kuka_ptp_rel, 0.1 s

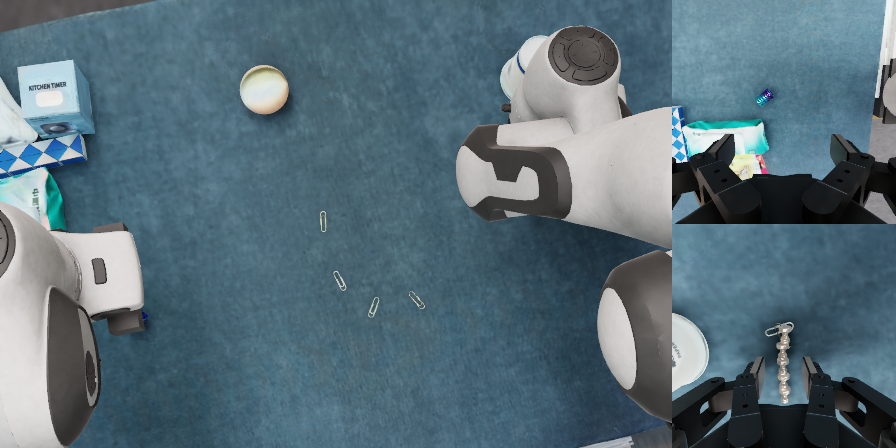R joints -2 17 -2 -143 1 161 55, 465 -290 26, 0 0 -100, -96 28 0, 34. L joints 0 -40 -1 -153 1 113 46, 332 247 301, -1 2 -100, -100 3 1, 85. Camera 156 35 1248, 22 -5 -97, -23 -97 0

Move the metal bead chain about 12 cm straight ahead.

R: PTP_REL {A1 0.06, A2 -1.07, A3 -0.09, A4 -0.15, A5 -0.12, A6 -0.95, A7 0.09}
R: GRIP(36.2)
